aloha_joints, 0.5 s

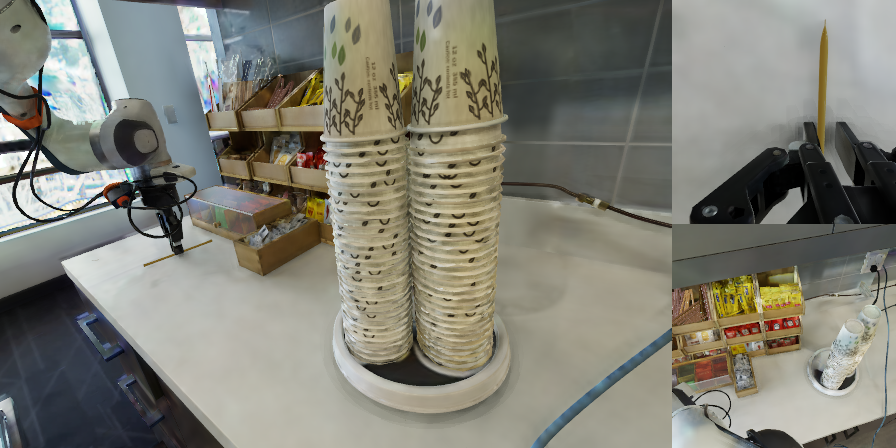R joints 12 16 22 -125 -9 139 49, 465 307 17, -1 0 -100, 15 99 0, 20. Camera 201 -502 341, 67 64 -38, 65 -75 -11
[0.202, 0.287, 0.378, -2.178, -0.163, 2.431, 0.852, 0.23]

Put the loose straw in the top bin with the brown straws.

[0.205, 0.298, 0.373, -2.183, -0.180, 2.447, 0.861, 0.21]
